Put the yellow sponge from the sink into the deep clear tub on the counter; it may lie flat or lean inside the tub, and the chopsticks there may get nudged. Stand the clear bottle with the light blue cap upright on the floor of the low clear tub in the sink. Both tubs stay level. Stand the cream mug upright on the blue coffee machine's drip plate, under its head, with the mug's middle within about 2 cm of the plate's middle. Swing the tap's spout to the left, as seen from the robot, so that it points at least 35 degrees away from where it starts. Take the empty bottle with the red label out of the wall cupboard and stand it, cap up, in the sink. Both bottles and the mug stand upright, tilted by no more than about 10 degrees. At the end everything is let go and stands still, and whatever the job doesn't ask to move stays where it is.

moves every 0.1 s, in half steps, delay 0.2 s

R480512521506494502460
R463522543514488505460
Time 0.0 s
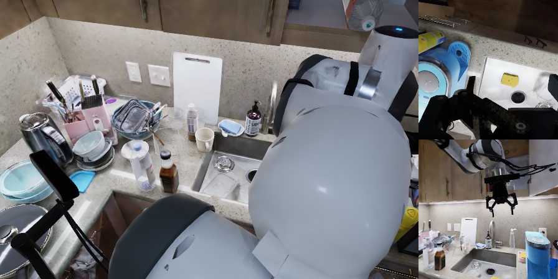C545 R584630358510599503401510503087e506555260

R456524549516486507460
R443530560519484509463
R439530564521482512480
R433532569523480512485
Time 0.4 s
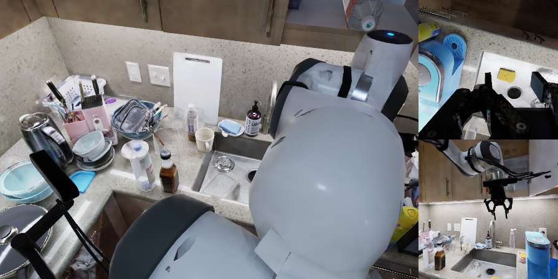C545 R580633363509599507400509499049e506555260

R446524554519484509500
R446526554519482511500
R443526560521482512500
R437530567523480514500
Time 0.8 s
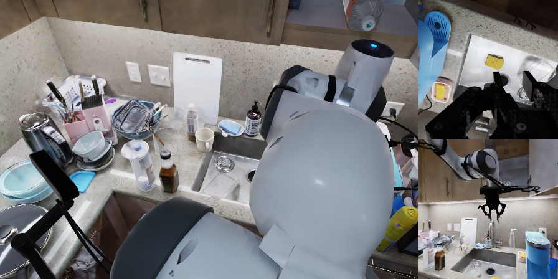C545 R572638371504599516400506492031e507555260

R450526556519484509500
R447528558519484509500
R445528562521482512500
R439530570523480512500
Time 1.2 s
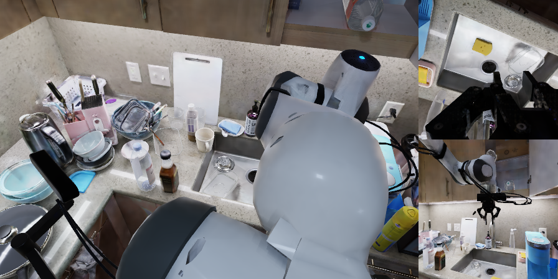C545 R563643381498597526401502483031e509555261

R452526557519484509500
R452528557519484509500
R447528560519482511500
R441530568523480512500
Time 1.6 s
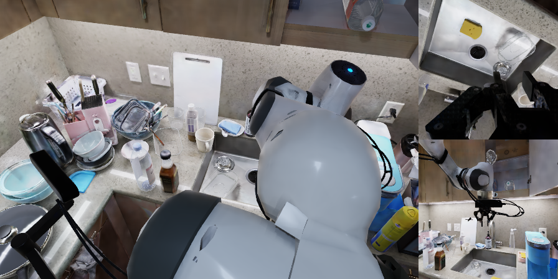C545 R555647389491594534403500475031e511555264

R454524557519484509500
R453528559517484507500
R451528563519484509500
R445530570521482510500
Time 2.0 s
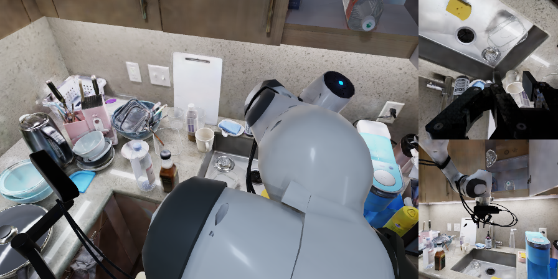C545 R548651397484590541406498467031e513554269

R456526557517486507500
R457530559518486505500
R455530565519486507500
R450530574521484508500
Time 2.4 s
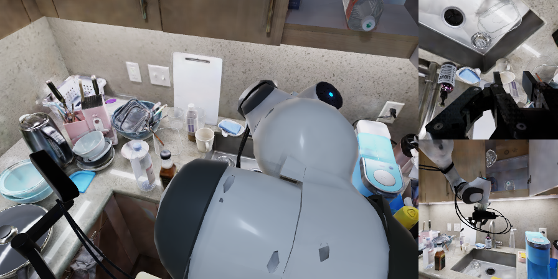C545 R540656405476585547409497459031e514554275

R463524563516486505500
R465528570516488503500
R462528575518488505500
R456532583520486505500
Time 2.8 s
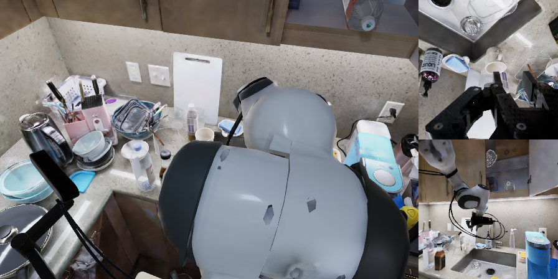C545 R532661412469580552412497452031e514555284

R465528570516488503500
R463532571514486503500
R458534573516486505500
R452536581519484507500
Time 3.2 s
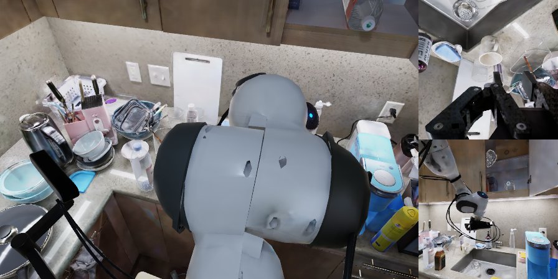C545 R525667421464575556415498447031e511557294

R463530569516488505500
R461534571516488505500
R456536575516488505500
R450538580517486507500
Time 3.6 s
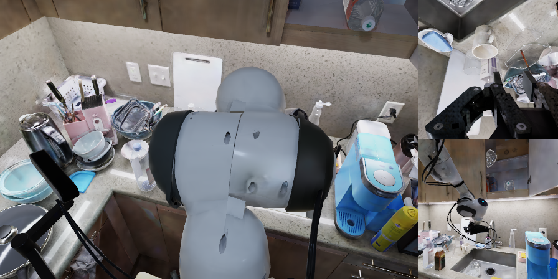C545 R519672429458570558419499441031e507560305

R461532569516490505500
R465538572516490505500
R462540573516490507500
R458542579517488507500
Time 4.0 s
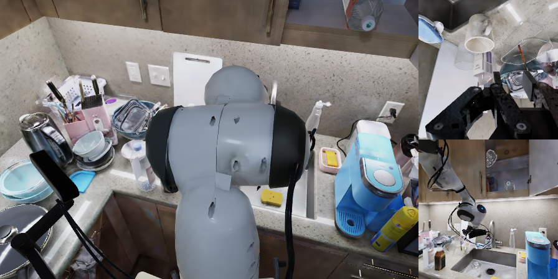C545 R512678436453565559422501437031e504564313

R469534568516492507500
R467540572516492505500
R464542574516492505500
R458546579517490507500
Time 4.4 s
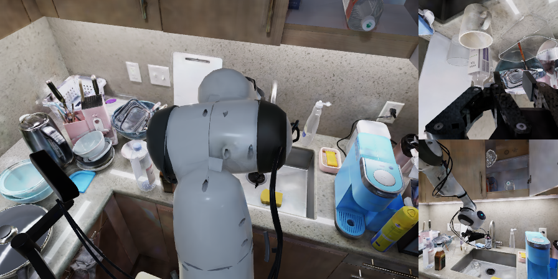C545 R506684443448561560426502433031e502570323

R467536568516492507500
R469542570516492505500
R466544574516492505500
R460548579516492507500
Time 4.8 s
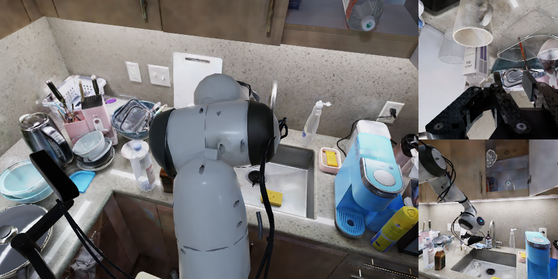C545 R500691451443556560429504430031e500577331

R467538568514494507500
R471540566514494505500
R475534562514496505500
R478528558514496505500
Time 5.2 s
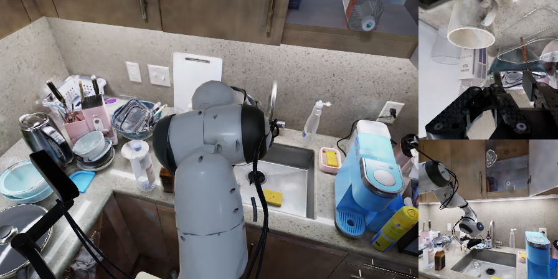C545 R494699458440553560432505427031e499586338

R480524555512496505500
R482518547512496505500
R489512541512498505500
R491506537510500505500
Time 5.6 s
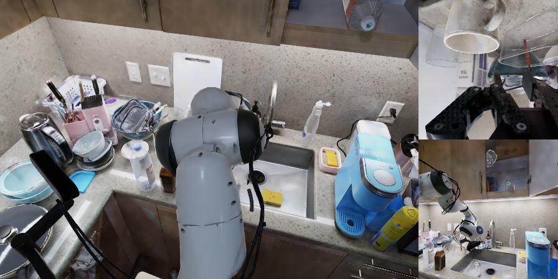C545 R490705464437550559434507425031e499593343

R493504534510500505500
R492502531510500505500
R492502529510500505500
R492502529510500505500
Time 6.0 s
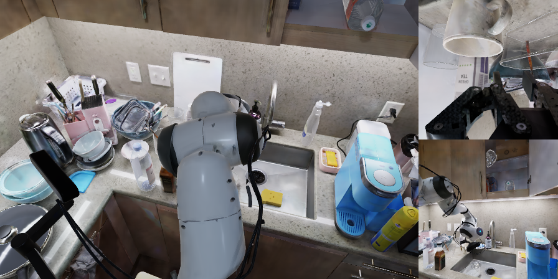C545 R488708467436549560435508424031e499597346

R492502527510500505500
R496498524508500505500
R498494520508500505500
R501492518508500505500
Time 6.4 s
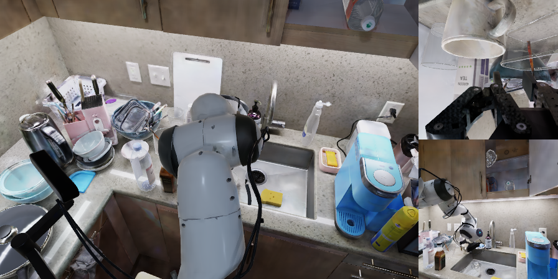C545 R487709469436548560436508424031e499599347

R501490516508502505500
R501490516506502504500
R501492512506502502500
R499494510
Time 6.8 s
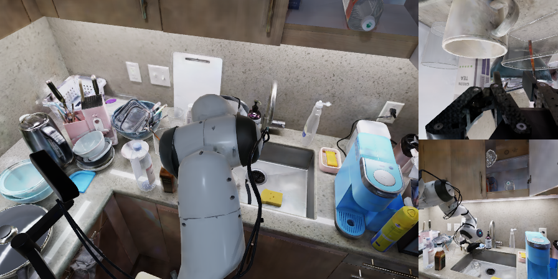C545 R487709470435547560436509424031e499600347

R500498506
hold
hold
hold
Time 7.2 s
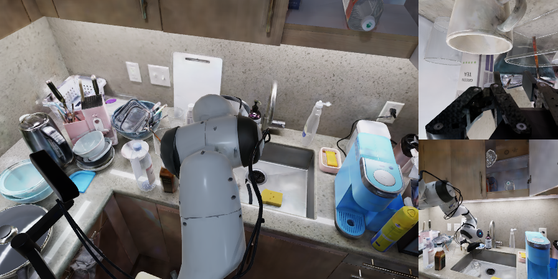C545 R487708471435545562435510425031e500600347

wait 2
R498504502
R496510504
R496512506
R493516508
R493518508
R495516508
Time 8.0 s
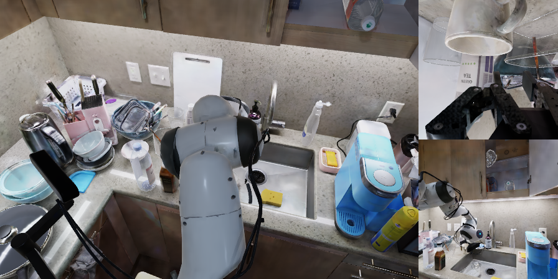C545 R486709471435545562435510425031e500601348

R495516510
R497516510
R497516510
R497516510
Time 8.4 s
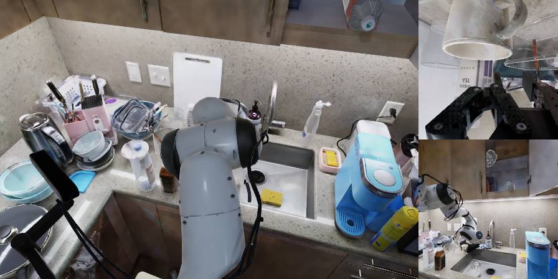C545 R485711472435545561435510424031e499603349

R497518510
R497516510
R497518510
R497518510
